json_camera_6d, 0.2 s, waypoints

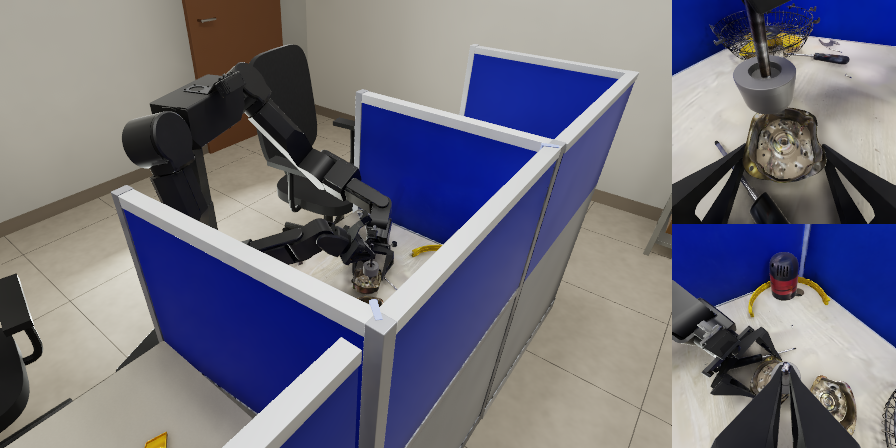R 93 83 1249, 77 34 53, 30 54 -79, 7. L 95 147 1348, -23 88 -41, -97 -15 21, 83. Camera 912, 0 -83 -56
{"right": {"position": [0.093, 0.083, 1.249], "rotation": [0.558, -0.767, -0.316, 0.298, 0.541, -0.787], "gripper": 0.007}, "left": {"position": [0.095, 0.147, 1.348], "rotation": [-0.127, -0.447, -0.885, -0.965, -0.150, 0.214], "gripper": 0.083}}

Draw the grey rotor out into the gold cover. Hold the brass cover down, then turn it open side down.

{"right": {"position": [0.093, 0.103, 1.212], "rotation": [0.565, -0.744, -0.357, 0.215, 0.551, -0.806], "gripper": 0.000}, "left": {"position": [0.095, 0.133, 1.341], "rotation": [-0.120, -0.466, -0.877, -0.965, -0.152, 0.213], "gripper": 0.065}}
